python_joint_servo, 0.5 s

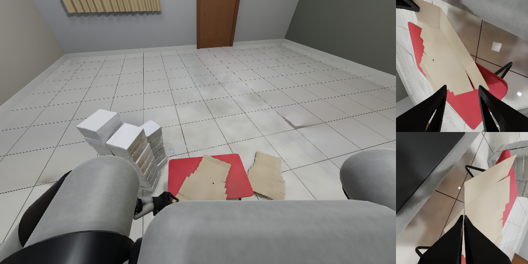R joints 9 45 -56 -90 -78 0 -2, 251 -40 56, 36 57 -74, 52 54 66, 1. L joints 13 58 -30 -96 -94 -30 7, 297 175 98, 26 -61 -75, -24 71 -66, 45. Torso joints 320. Base. Camera 63 60 835, 70 -1 -71, -1 -100 0
right.servo_j([0.165, 0.782, -0.983, -1.570, -1.359, 0.000, -0.040])
right.gripper.move(0.001)
left.servo_j([0.233, 1.005, -0.515, -1.681, -1.638, -0.523, 0.120])
left.gripper.move(0.045)
torso.move(0.320)
base.move(0.000, 0.000, 0.000)

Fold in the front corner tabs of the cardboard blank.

right.servo_j([0.101, 0.789, -0.936, -1.500, -1.393, -0.159, 0.006])
right.gripper.move(0.000)
left.servo_j([0.264, 0.997, -0.461, -1.700, -1.651, -0.549, 0.112])
